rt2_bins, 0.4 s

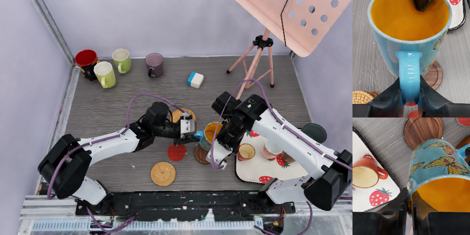R 184 -145 170, -6 21 -98, 52 84 15, 7. L 213 -51 144, 0 -95 -32, -99 5 -15, 16. Camera -172 10 951, 50 2 -86, -1 -100 -2

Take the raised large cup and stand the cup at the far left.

0 128 128 129 128 128 130 155 127 128 127 128 128 128 255
